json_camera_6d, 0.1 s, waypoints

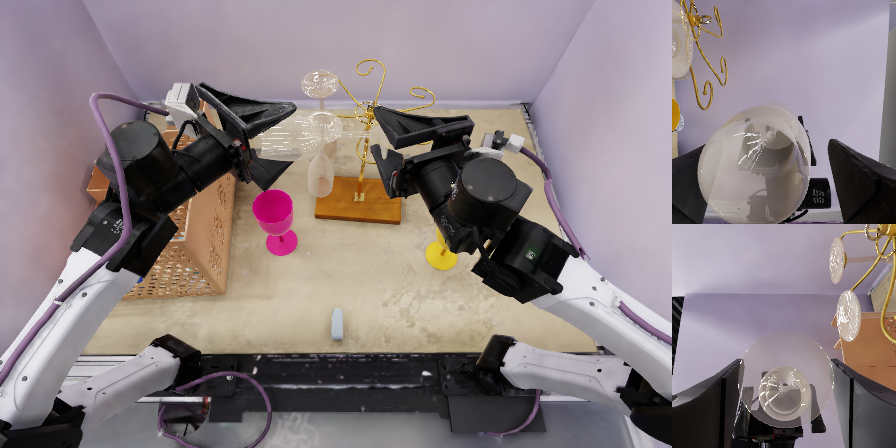R 68 -129 554, -31 -82 48, 2 50 87, 69. L -69 -129 545, 71 -62 34, 1 -47 -88, 87. Camera 859, 0 -48 -88
{"right": {"position": [0.068, -0.129, 0.554], "rotation": [0.950, -0.280, 0.134, 0.024, 0.498, 0.867], "gripper": 0.069}, "left": {"position": [-0.069, -0.129, 0.545], "rotation": [-0.703, -0.634, 0.324, 0.012, -0.466, -0.885], "gripper": 0.087}}

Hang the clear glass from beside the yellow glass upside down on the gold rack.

{"right": {"position": [0.069, -0.133, 0.549], "rotation": [0.953, -0.266, 0.142, 0.008, 0.492, 0.871], "gripper": 0.052}, "left": {"position": [-0.120, -0.081, 0.553], "rotation": [-0.695, -0.636, 0.336, 0.082, -0.534, -0.842], "gripper": 0.084}}
